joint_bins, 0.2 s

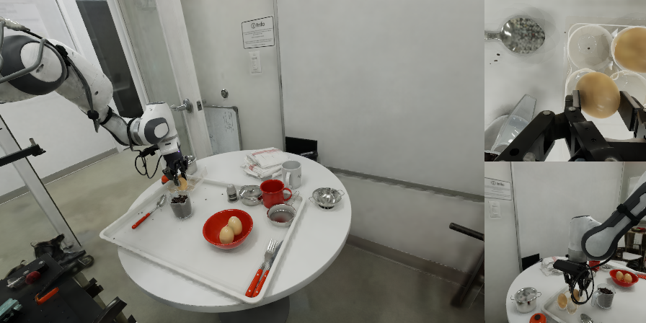R joints 21 56 -4 -85 5 142 98, 672 214 78, 1 0 -100, 99 12 1, 39. Camera 139 -559 585, 70 55 -46, 56 -82 -14

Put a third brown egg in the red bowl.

128 108 126 117 127 118 127 0
